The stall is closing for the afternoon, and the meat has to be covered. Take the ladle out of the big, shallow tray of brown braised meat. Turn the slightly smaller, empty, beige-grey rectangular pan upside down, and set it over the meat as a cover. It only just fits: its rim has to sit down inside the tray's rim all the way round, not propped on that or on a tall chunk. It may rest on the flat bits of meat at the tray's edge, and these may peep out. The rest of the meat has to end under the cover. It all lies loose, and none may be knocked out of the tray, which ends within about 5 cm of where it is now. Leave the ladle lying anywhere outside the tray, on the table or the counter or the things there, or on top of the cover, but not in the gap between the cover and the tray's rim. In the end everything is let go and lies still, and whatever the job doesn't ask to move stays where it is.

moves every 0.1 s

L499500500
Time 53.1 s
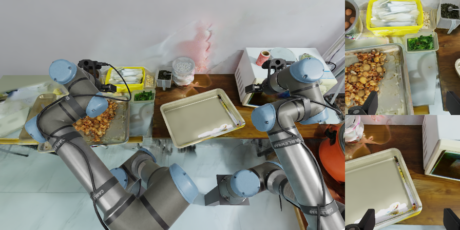C559 R597658376501588548600498501088 L415660377501587548600499499088

L497501502500501501500
L493501503499503502500
L489502506499506503500
L485503507498507504500
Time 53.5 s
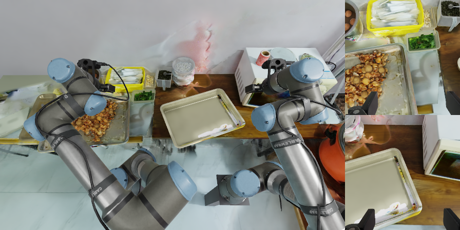C559 R597658376501588548600498501088 L412660378501588547600502495088

L481504509498509505500
L477505510498510507500
L474506511498512508500
L471508512497513508500
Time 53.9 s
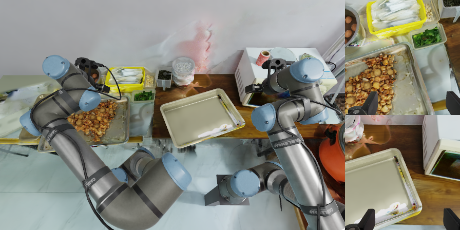C559 R597658376501588548600498501088 L404662382500589545598509482088

L468509513496515508500
L464511514496517509500
L461512514496518509500
L459514514496519510500
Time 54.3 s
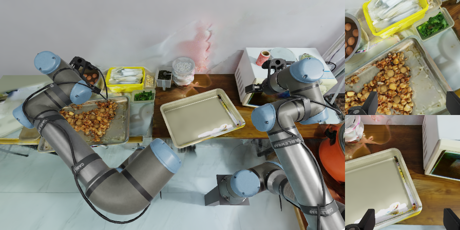C559 R597658376501588548600498501088 L391666386499592540590518461088

L457516514495520509500
L455519513495521510500
L452520513495522509500
L451523512495523510500
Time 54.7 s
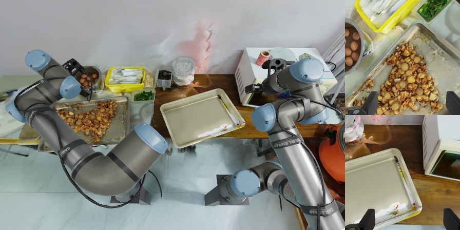C559 R597658376501588548600498501088 L378672390498594535577524440088

L450524511494524509500
L449527509494524509500
L448529508494525508500
L447532507494525508500
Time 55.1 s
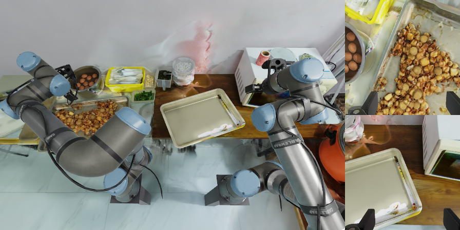C559 R597658376501588548600498501088 L360681393497596528552526419088

L447533505493526508500
L448535503494526507500
L448536502494526506500
L449538500494526506500
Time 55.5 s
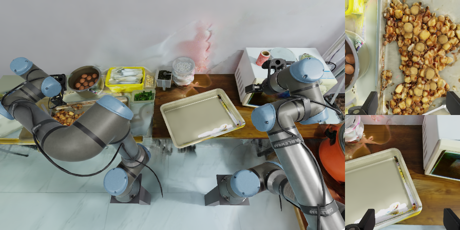C559 R597658376501588548600498501088 L339695393497598521517521404088

L450539499493525506500
L452541496494526505500
L453541496494525503500
L455541494495525503500
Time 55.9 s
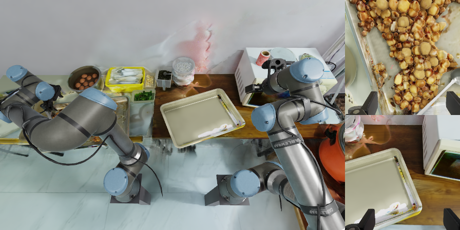C559 R597658376501588548600498501088 L322710392497599514485513402088

L457541493494524503500
L460541491495523503500
L463540491495522502500
L466539491496521501500
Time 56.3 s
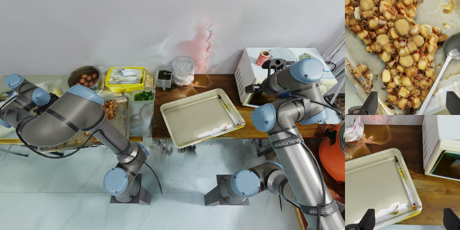C559 R597658376501588548600498501088 L308724388498600508457506410088

L468537491496520501500
L471536490496519500500
L474534490496517500500
L477531490497516500500
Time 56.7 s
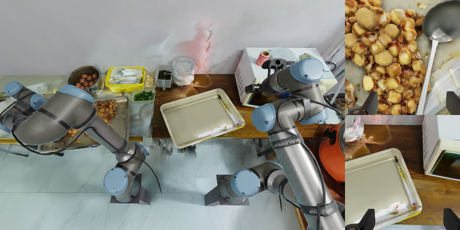C559 R597658376501588548600498501088 L299737384499600504437502422088

L479528491497514500500
L482524492498512500500
L485521493498510500500
L489517494499508500500
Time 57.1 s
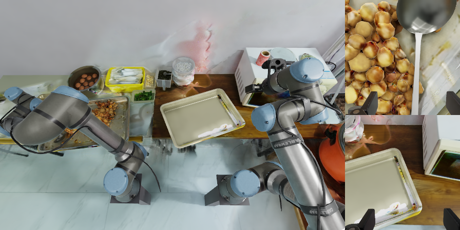C559 R597658376501588548600498501088 L293745381499600501427500432088

L492512495499506500500
L495507497499503500500
L497504499
L498502500
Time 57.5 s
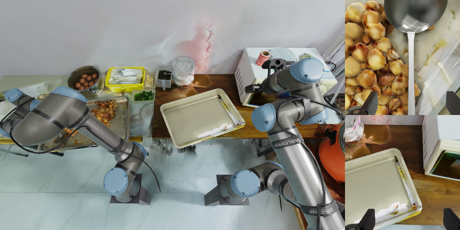C559 R597658376501588548600498501088 L291747380499600500424500435088

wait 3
R495504503499499500500
R479514512497498501500
R455530524493496501500
R429547531489494501500
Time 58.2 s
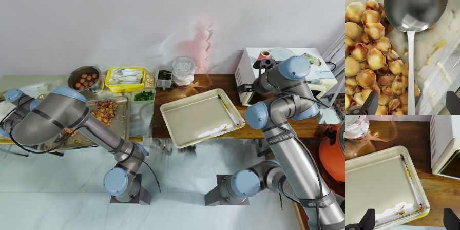C559 R587664380498590544600499505088 L291748380499600500424500435088

R407562531486492500500
R390574522484491499500
R378584508483491497500
R374590489483491494500
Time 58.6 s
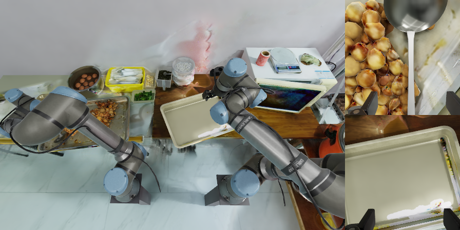C559 R548691386497597525599499516088 L291748380499600500424500435088

R419560487489494495500
R423561475490494493500
R423566463491494491500
R401589443489491488500
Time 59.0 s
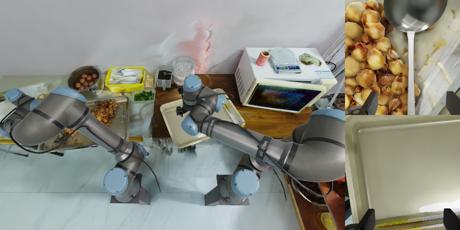C559 R517716374506599512597491524088 L291748380499600500424500435088

R422580439492492488500
R442567442495494489500
R460551452497496491500
R477532469498497494500
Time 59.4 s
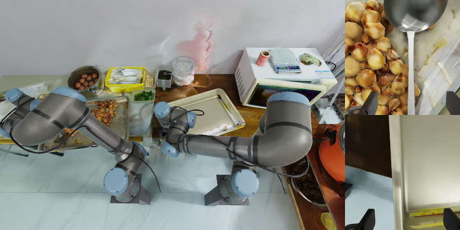C559 R497738354518598507593481532088 L291748380499600500424500435088

R491515486499498497500
R498504497
hold
hold
hold
